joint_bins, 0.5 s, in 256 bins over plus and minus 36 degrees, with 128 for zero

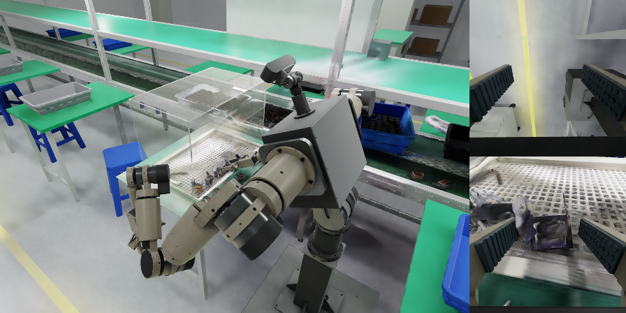R joints -70 102 67 -110 -23 48 9, 484 -149 41, 84 15 -52, 17 -99 -1, 65. L joints -148 -72 118 -118 -39 133 -47, 371 455 91, -2 1 -100, 1 -100 -1, 75. Camera -255 806 923, 48 -67 -56, -81 -59 0

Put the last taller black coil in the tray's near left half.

125 126 117 101 125 154 128 220 128 128 128 128 128 128 128 254
